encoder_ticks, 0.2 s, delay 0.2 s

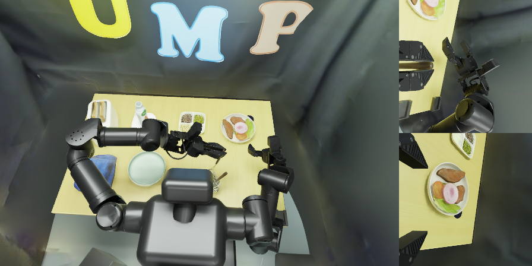R joints 4 -13 -21 -139 12 73 49, 484 -348 144, 80 20 -57, 25 -97 0, 108. L joints 76 136 76 -125 99 19 0, 341 -140 286, 9 -87 -48, -98 -17 13, 14. Camera -180 -42 1266, 53 1 -85, 4 -100 1
2090,1900,1804,467,2184,2880,2600,108,2915,3601,2912,620,3175,2262,2048,14

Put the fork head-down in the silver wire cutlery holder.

2090,1900,1804,467,2184,2880,2600,108,2990,3587,2860,621,3070,2207,2045,0
